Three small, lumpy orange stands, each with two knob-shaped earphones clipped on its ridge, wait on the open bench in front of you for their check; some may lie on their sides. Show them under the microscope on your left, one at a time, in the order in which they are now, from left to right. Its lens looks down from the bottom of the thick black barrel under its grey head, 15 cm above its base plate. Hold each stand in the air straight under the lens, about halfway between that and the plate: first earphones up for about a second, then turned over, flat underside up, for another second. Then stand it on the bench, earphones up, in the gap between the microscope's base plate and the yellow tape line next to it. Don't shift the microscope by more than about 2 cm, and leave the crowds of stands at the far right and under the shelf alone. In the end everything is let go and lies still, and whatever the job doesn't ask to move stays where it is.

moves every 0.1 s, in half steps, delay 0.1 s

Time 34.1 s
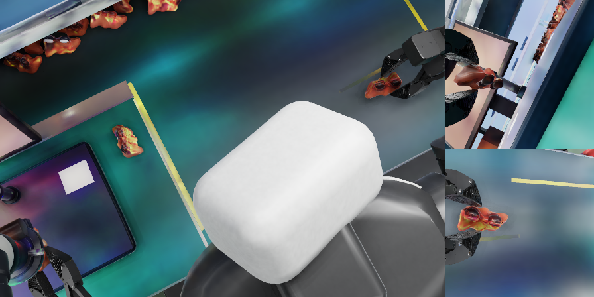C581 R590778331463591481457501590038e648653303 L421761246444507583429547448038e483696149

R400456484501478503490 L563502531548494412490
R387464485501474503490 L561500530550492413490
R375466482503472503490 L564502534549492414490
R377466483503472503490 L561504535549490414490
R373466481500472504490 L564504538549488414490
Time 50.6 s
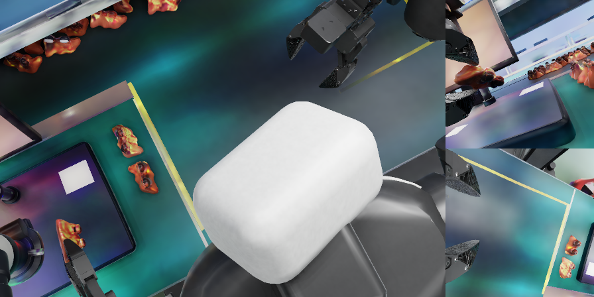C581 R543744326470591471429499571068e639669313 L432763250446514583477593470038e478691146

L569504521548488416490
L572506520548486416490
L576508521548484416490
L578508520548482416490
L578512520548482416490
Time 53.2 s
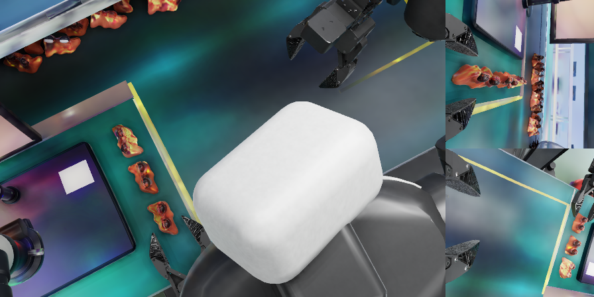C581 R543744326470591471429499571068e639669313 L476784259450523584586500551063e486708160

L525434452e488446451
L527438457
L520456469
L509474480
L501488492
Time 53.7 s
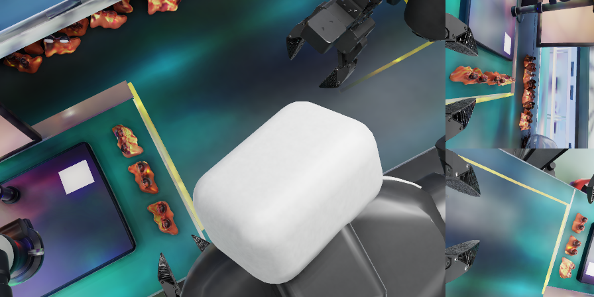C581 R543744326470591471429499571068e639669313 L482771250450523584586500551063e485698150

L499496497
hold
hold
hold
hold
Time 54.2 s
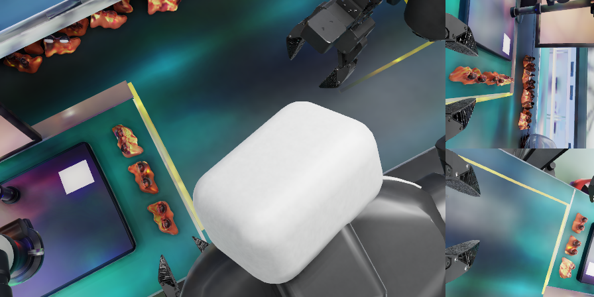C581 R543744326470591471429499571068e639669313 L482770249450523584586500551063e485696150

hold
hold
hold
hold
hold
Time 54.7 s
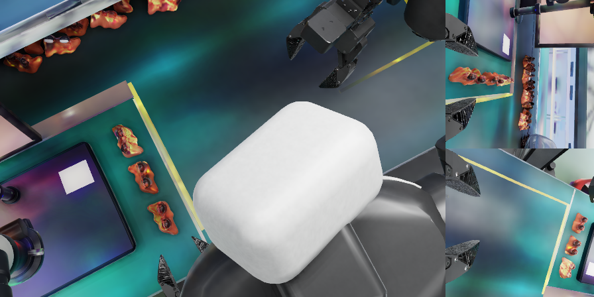C581 R543744326470591471429499571068e639669313 L482770249450523583586500551063e485696150

hold
hold
hold
hold
hold
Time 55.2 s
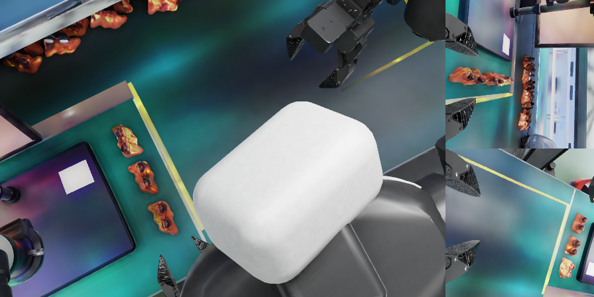C581 R543744326470591471429499571068e639669313 L482770249450523583586500551063e485696150

done
